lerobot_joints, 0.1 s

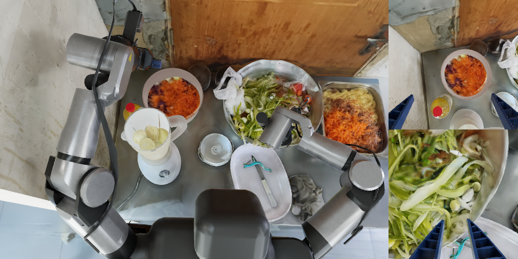R joints -96 -72 85 -108 -78 84 14, 427 -270 172, 25 -25 -94, -68 -73 2, 30. L joints 23 164 39 -54 -31 -72 -93, 535 220 517, 57 -7 -82, -15 -99 -2, 101. Camera 47 52 1261, 34 0 -94, 3 -100 1
{"right_j1.pos": -96.0, "right_j2.pos": -72.4, "right_j3.pos": 84.9, "right_j4.pos": -107.6, "right_j5.pos": -78.4, "right_j6.pos": 83.6, "right_j7.pos": 14.2, "right_grip.pos": 30, "left_j1.pos": 23.2, "left_j2.pos": 163.9, "left_j3.pos": 38.9, "left_j4.pos": -54.3, "left_j5.pos": -31.2, "left_j6.pos": -71.6, "left_j7.pos": -93.2, "left_grip.pos": 100}

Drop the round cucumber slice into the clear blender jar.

{"right_j1.pos": -94.1, "right_j2.pos": -71.5, "right_j3.pos": 85.9, "right_j4.pos": -106.2, "right_j5.pos": -76.4, "right_j6.pos": 81.3, "right_j7.pos": 14.0, "right_grip.pos": 31, "left_j1.pos": 23.2, "left_j2.pos": 163.9, "left_j3.pos": 38.9, "left_j4.pos": -54.3, "left_j5.pos": -31.2, "left_j6.pos": -71.6, "left_j7.pos": -93.2, "left_grip.pos": 100}
